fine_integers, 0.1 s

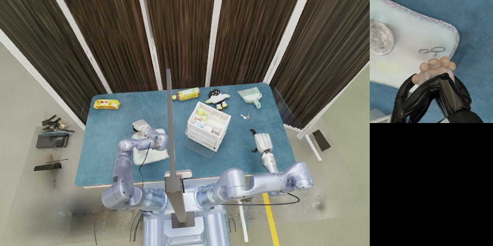R 314 -424 198, 40 40 -83, 89 3 45, 105, tips -16 73 137, -22 164 138, -26 84 88, -42 83 81, -55 84 64. L 481 234 73, 8 -16 -98, 88 47 -1, 60, tips 25 90 121, 46 141 138, 36 81 79, 48 81 65, 66 80 60. Camera -177 -32 1308, 50 -1 -87, -6 -100 -2
31380,-42408,19779,19577,22287,9107,10498,-1569,7279,13725,-2236,16367,13781,-2620,8413,8823,-4175,8264,8097,-5476,8422,6356,48086,23424,7337,15344,25665,-1449,5962,2464,8974,12071,4617,14079,13825,3645,8068,7875,4804,8141,6509,6616,7984,5966

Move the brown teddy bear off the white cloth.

31380,-42408,19779,19577,22287,9107,10500,-1570,7279,13725,-2236,16369,13781,-2620,8413,8823,-4174,8264,8096,-5475,8422,6356,47980,27708,8620,15222,25746,-1344,3607,2485,8932,12117,4617,14071,13825,3644,8068,7874,4804,8141,6509,6616,7984,5965
